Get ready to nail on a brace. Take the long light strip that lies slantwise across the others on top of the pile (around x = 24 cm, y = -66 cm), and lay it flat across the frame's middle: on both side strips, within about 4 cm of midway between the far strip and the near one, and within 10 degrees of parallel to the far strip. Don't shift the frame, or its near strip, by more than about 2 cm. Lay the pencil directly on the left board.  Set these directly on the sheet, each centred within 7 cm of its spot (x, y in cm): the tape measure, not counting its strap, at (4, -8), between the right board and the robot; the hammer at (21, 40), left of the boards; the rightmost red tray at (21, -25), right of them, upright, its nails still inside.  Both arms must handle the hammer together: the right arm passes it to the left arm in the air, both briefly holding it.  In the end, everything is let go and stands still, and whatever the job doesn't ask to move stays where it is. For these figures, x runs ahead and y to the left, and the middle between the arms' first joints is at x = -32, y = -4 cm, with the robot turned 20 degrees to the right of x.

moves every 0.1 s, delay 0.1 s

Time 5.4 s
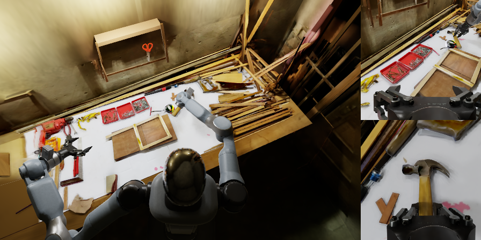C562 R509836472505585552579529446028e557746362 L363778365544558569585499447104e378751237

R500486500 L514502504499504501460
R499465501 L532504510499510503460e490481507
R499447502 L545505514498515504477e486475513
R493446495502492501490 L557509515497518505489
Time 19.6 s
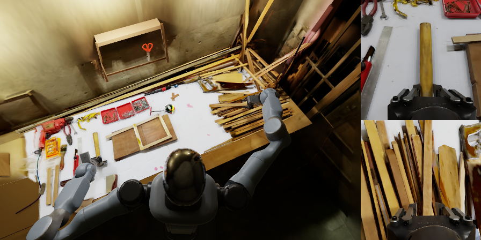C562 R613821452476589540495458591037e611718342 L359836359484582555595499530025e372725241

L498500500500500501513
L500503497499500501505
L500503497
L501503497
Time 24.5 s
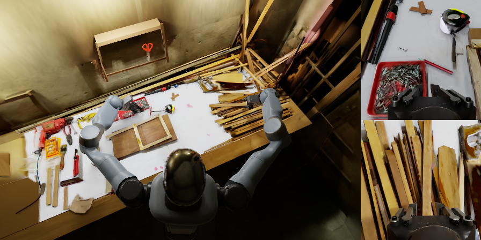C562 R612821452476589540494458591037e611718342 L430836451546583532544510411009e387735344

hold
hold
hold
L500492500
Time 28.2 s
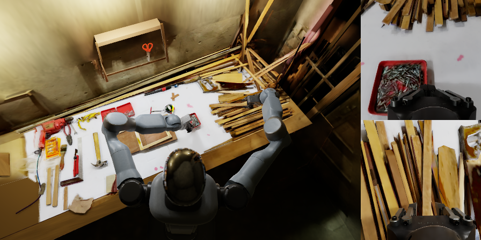C562 R612821452476589540494458591037e611718342 L525835412548583529538510408003e414728363

L501501501500500500517e505493502
L500500501500501501505
hold
hold
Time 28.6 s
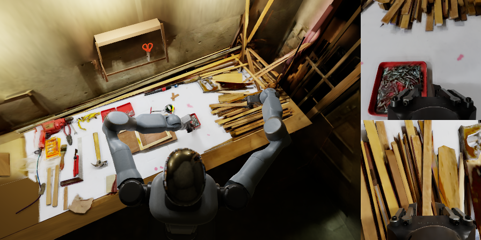C562 R612821452476589540494458591037e611718342 L525835412548583529538510408021e416726363

hold
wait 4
L499493499
L499485499
L498466498500496499500
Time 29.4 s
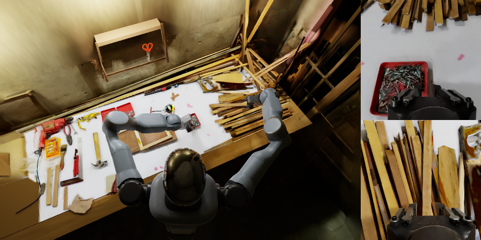C562 R612821452476589540494458591037e611718342 L525834413547583529538510408021e416724363

L498452498499493499500e494462494
L493450503498485499540e496459494
L486455510498478500540
L470477518497476500540
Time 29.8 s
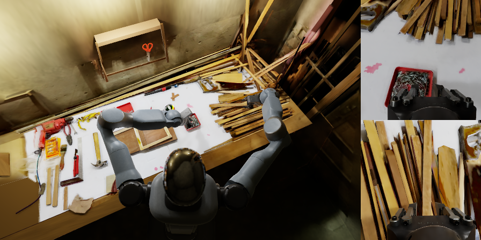C562 R612821452476589540494458591037e611718342 L521817414542584535554507416041e413713361

L459492530497475500540e490487493
L450503536496474500529e492488494
L449500541497474500517
L447502541497473500505
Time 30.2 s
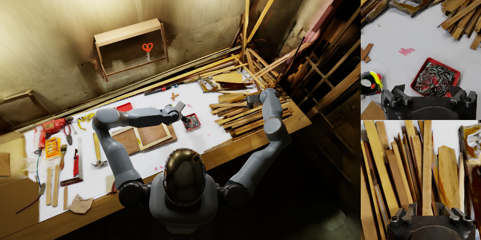C562 R612821452476589540494458591037e611718342 L505814424529586542580503440089e410709358

L447502540497473500500
L452506538496473500500
L455508539497473499500e505504503
L469521536498483499500e512511508
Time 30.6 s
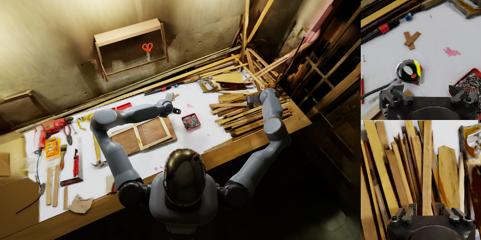C562 R612821452476589540494458591037e611718342 L484816438512588545597500475091e408711358

L480534533499492501500
L490533522499496501500
L497523513
L499510507
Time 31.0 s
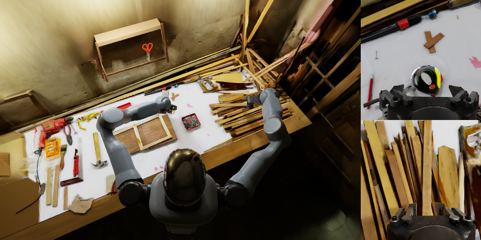C562 R612821452476589540494458591037e611718342 L477826449506589545599500487091e413716361

L499504502
hold
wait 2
L501506502
L502512505500498500500
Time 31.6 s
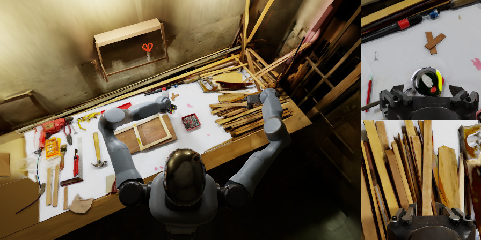C562 R612821452476589540494458591037e611718342 L477828450506589545599500487091e414718362

L502518508
L502520510
L500517510
L499514507
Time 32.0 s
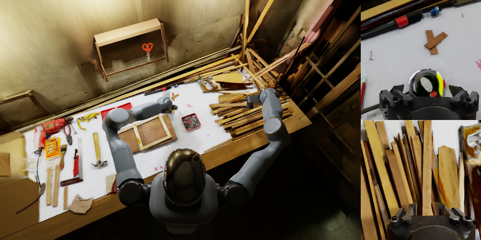C562 R612821452476589540494458591037e611718342 L478834453506589545599499489091e418722364

L499507504500500500460
L499503501500500500460
L500501500500500500460
L500501499500500500460
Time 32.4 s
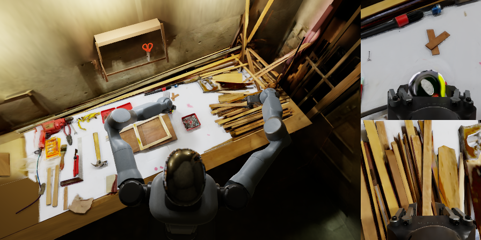C562 R612821452476589540494458591037e611718342 L477837455506589546599499489072e419724364

L500501499500500500460
L500501499500500500460
L500496500
L500491500
L500478500
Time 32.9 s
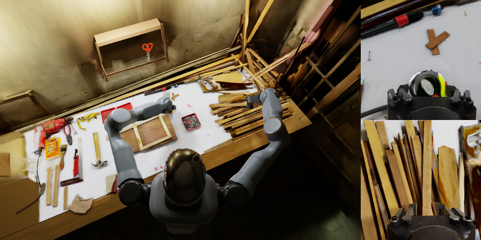C562 R612821452476589540494458591037e611718342 L477836454505589545599500489072e419723364

L500468501
L502462502
L502464500
L502473501
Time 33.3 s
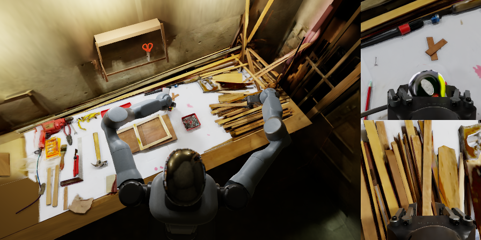C562 R612821452476589540494458591037e611718342 L477825454505589545599500489072e417718363

L501481501
L501491500
L501495500
L501497500
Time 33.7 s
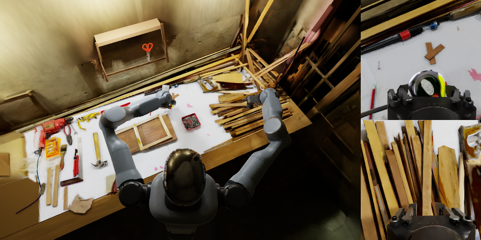C562 R612821452476589540494458591037e611718342 L477820454505589545599500489072e416714362

L501497500
L500497501
L500497501
L500498500
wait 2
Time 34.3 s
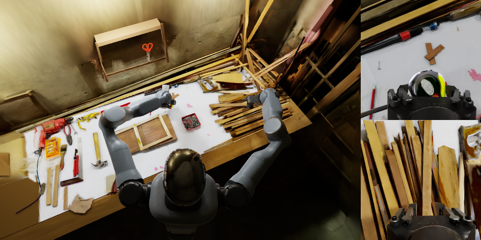C562 R612821452476589540494458591037e611718342 L477819454506589545599500489072e415714362

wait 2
L500499493500502500490
L501499485500503500490
L503500464500507500490
L504500447500510501490
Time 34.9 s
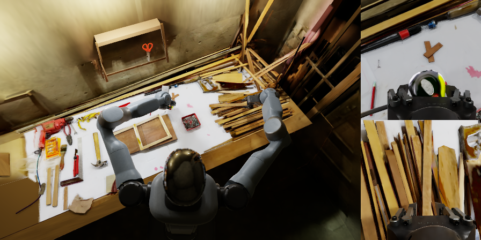C562 R612821452476589540494458591037e611718342 L478818450507589546599499486072e412713360

L505501432499513501490
L507500427499514500490
L507500424499515500490
L507500424499515500490
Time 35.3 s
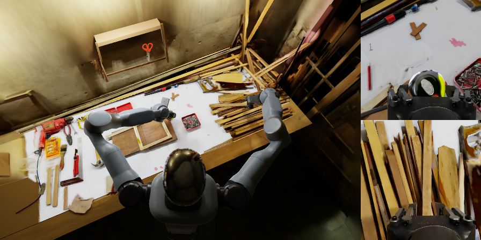C562 R612821452476589540494458591037e611718342 L479817426514589544595500470072e401709353

L507500424499514500490
L506500425499514500490
L506500425499514500490
L505499425499514500490
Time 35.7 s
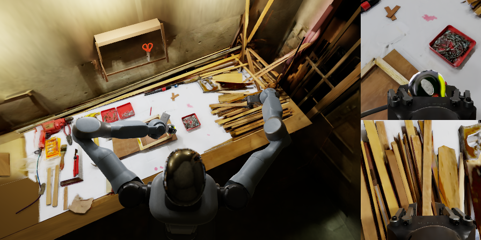C562 R612821452476589540494458591037e611718342 L482817398522589541588500453072e391707344

L505502425499515500490
L505505425499515500490
L503527447499509500490
L502548469499504499490
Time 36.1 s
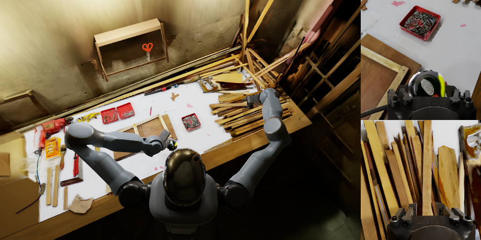C562 R612821452476589540494458591037e611718342 L485818373529588537578501437072e385709339

L498547485
L498535493
L500521499
L499517499
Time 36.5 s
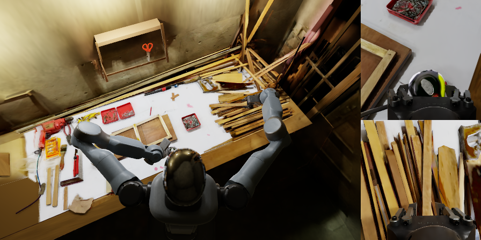C562 R612821452476589540494458591037e611718342 L486833367530588536576500435072e388717344

L500509499499501501515
L500505499499501501515
L500502500500500500513
hold
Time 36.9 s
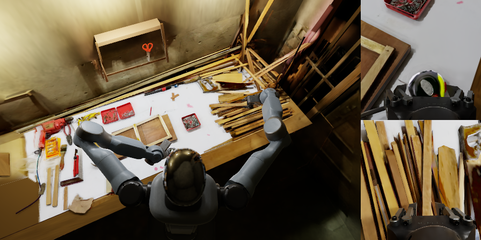C562 R612821452476589540494458591037e611718342 L486836367530589535576500435083e389718345

hold
L499502498
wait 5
L500493500
L500487499
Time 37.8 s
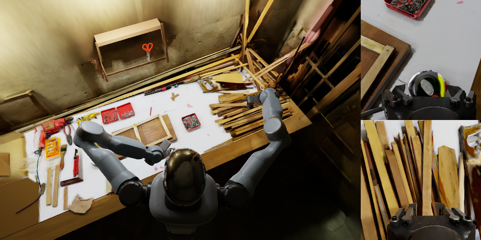C562 R612821452476589540494458591037e611718342 L486836367530589535576500435086e389718345

L499468499
L499455498500499500500
L497448509501493499460
L493449518502488499460
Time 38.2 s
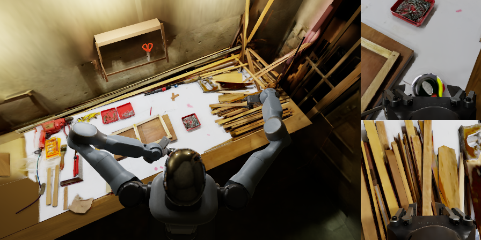C562 R612821452476589540494458591037e611718342 L484824367528589535578500438081e385712340

L483471538503488499460
L476493551502489499462
L468505559501487499474
L468504561502487499485
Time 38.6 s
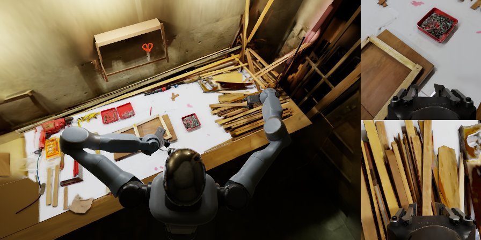C562 R612821452476589540494458591037e611718342 L476815381523588541587500451028e380708333

L468505560502487500500
L468506559501487500500
L468506558501488500500
L468505559501488500500
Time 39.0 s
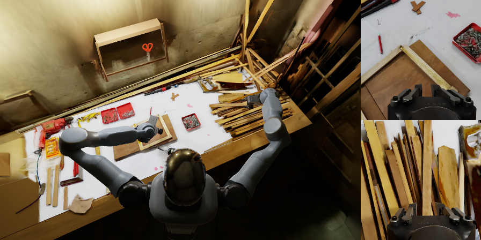C562 R612821452476589540494458591037e611718342 L463817403516587546594500467019e380710333

L469505559501487500500
L469504560501487500500
L469505560501487499500
L469507560502487499500
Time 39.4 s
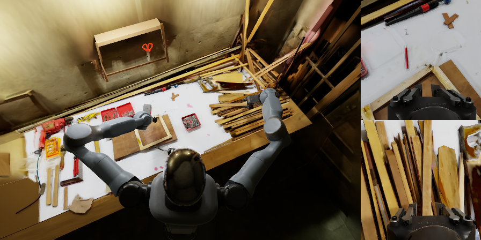C562 R612821452476589540494458591037e611718342 L450820425508587549599500484019e383711338

L476517552502491500500
L484525544501494500500
L491523528500497500500
L495515517
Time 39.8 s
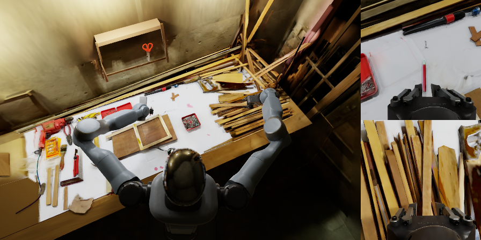C562 R612821452476589540494458591037e611718342 L441827443503586550600500494019e389715345

L500506508
L501501503
L501499502
L501499501
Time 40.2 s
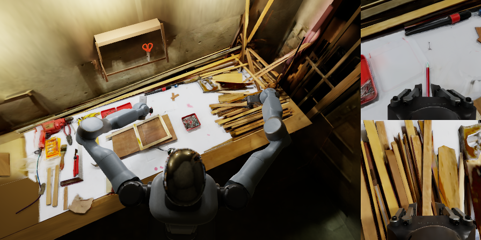C562 R612821452476589540494458591037e611718342 L440830445503586550600500495019e391717347

L501499501
L502499501
L502499501
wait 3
L502505503
L503510506
L502515508
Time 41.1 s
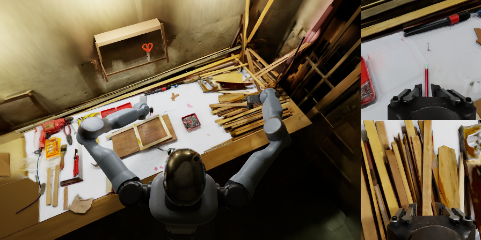C562 R612821452476589540494458591037e611718342 L441831446503586551600499495019e392717348

L501516511
L500514510
L499511508
L498507505
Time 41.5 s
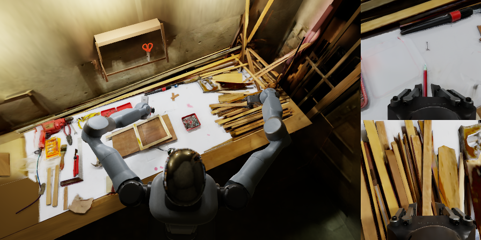C562 R612821452476589540494458591037e611718342 L442837450503586550600499495019e396721352

L499504503
L499501502500500501481
L500501501500500501481
L500501500500500500489
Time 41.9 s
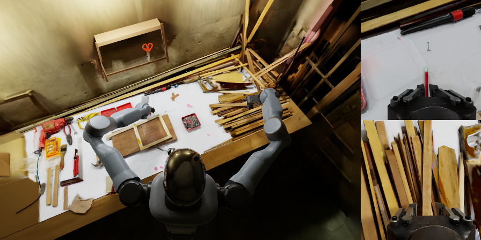C562 R612821452476589540494458591037e611718342 L442838451503586551600500495006e397722352

L499502499
L498501499
L498501499
L498494499
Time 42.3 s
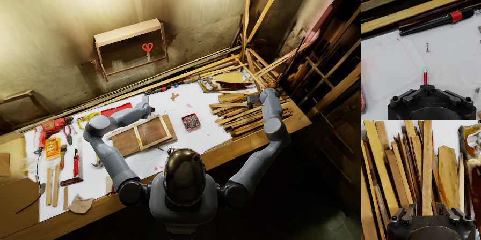C562 R612821452476589540494458591037e611718342 L443838452503586551600499495000e397721352

L498486499
L499470500
L502458500
L504462501
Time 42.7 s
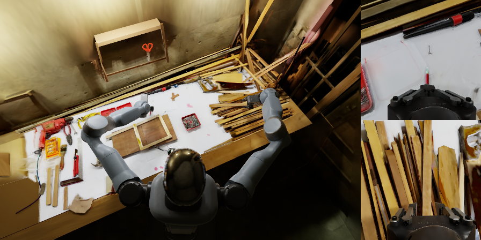C562 R612821452476589540494458591037e611718342 L441831451502587550600500496000e395718351

L504473501
L502488499
L501494500
L502498499
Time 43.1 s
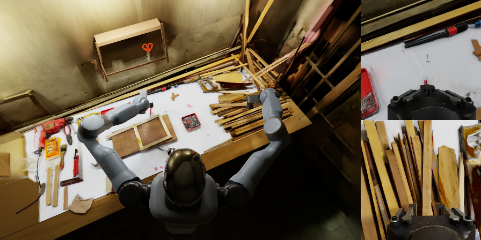C562 R612821452476589540494458591037e611718342 L442822451503586551600500495000e394714349

L501498500
L501498500
L501498500
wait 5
L500507500500500500519
L500514500500500500519
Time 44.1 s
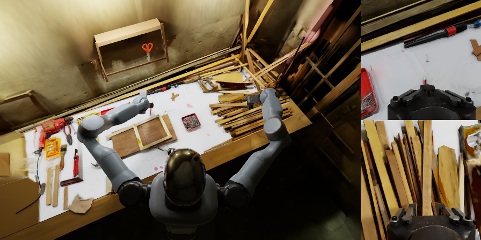C562 R612821452476589540494458591037e611718342 L442822451503586551600499495001e394714349

L500529500500500500516
L499539501500500501505
L498536499
L498525500
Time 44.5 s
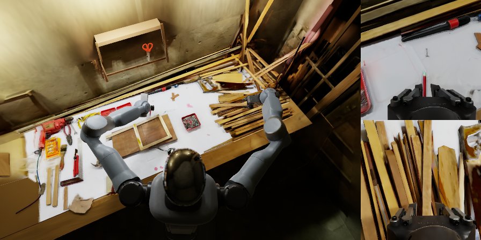C562 R612821452476589540494458591037e611718342 L442833451503586551600499495018e395719351

L498513501
L499510500
L499507501
L500506501
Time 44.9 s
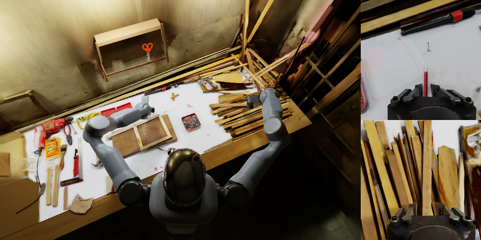C562 R612821452476589540494458591037e611718342 L442838451503586551600499495018e397721352

L499504501500500500481
L499503500500500500481
L499502500500500501489
L499501500500500501494
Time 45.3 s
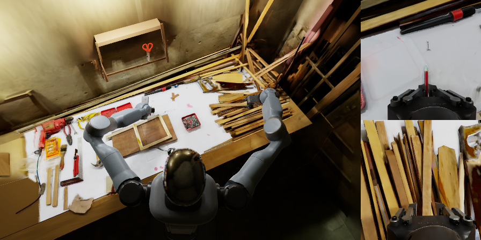C562 R612821452476589540494458591037e611718342 L442839451503586551600499495007e397722353

L499502500500500500494
L500502500500500500494
hold
hold
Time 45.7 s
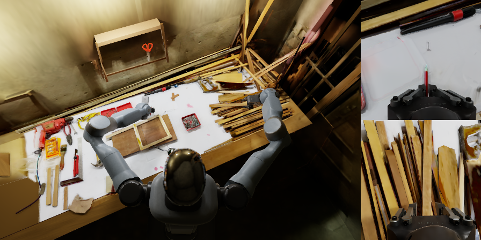C562 R612821452476589540494458591037e611718342 L442839451503586551600499496007e397722352

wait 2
L499494500
L499487500
L500470500
L501456499
L494456485501505499494
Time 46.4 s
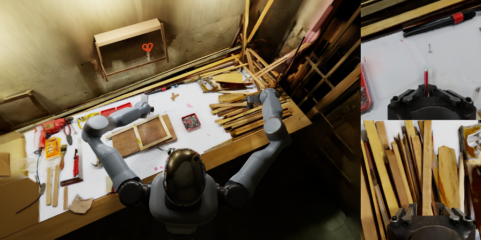C562 R612821452476589540494458591037e611718342 L441833451502587550600500496007e395719350

L487464470501509499494
L477483452499512499494
L479493444499514499494
L476498440499514499494
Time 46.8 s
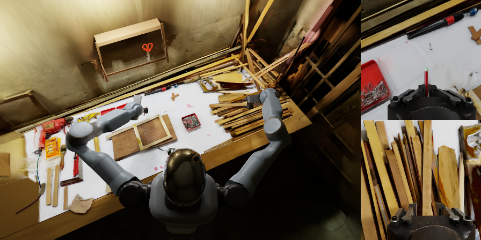C562 R612821452476589540494458591037e611718342 L433822438508586550599501483007e382713336

L478498441500515499494
L477496443500515499494e466505436
L477497442500514498494e470512431
L477495444500514498494
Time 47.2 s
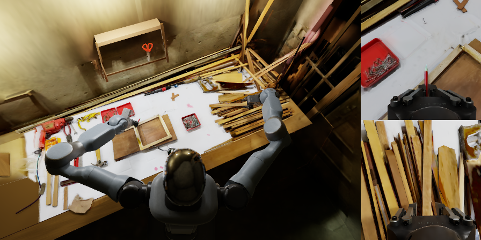C562 R612821452476589540494458591037e611718342 L422822414518587547593501462007e367716310

L477496444500514498494
L477494447501513498494
L473496444500512499494
L469496437499516501494e504502430
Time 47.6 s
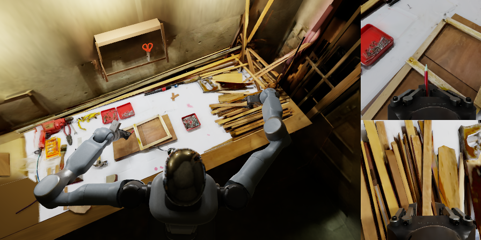C562 R612821452476589540494458591037e611718342 L414821393529586543583500445007e362729279

L465499438499513500494e508494436
L480510460500510500494
L485527472500505500494
L495527487500503500494
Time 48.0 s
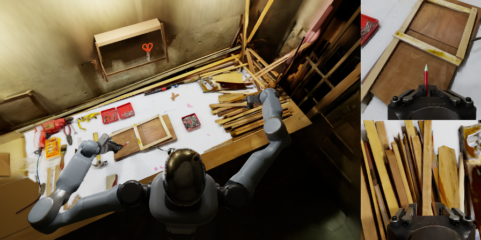C562 R612821452476589540494458591037e611718342 L404824372535586537572500431007e364729259

L496522495
L500514502
L500511501
L499504501500500500516
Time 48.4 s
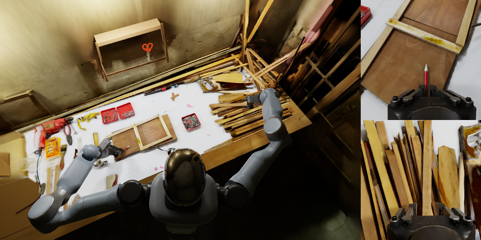C562 R612821452476589540494458591037e611718342 L403833370535586536571500430007e364728260

L500500501500500500516
L500499501500500500513
hold
hold
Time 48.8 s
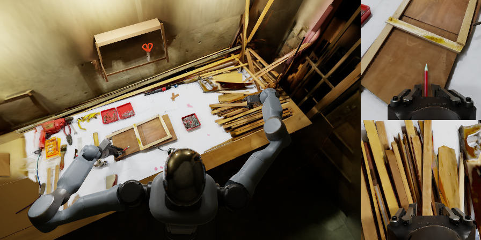C562 R612821452476589540494458591037e611718342 L403834370535586536571500430021e364728261

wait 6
R500504503 L500492501
R499508506 L500485501
R499516509500501500500 L497467500
R500521512 L495453498
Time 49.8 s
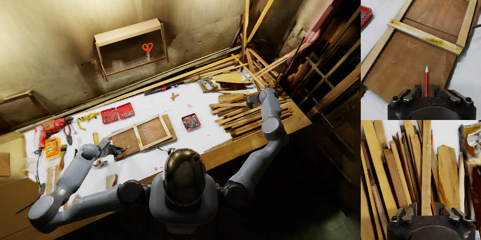C562 R612823454476589540495458590037e610720344 L402829369535587535571499430021e365728259

R501519509 L479448494502498500500
R503514507 L465452487501495500500
R504509505 L455464484501494500500e511489469
R502508504 L454472485501494500500e510486476
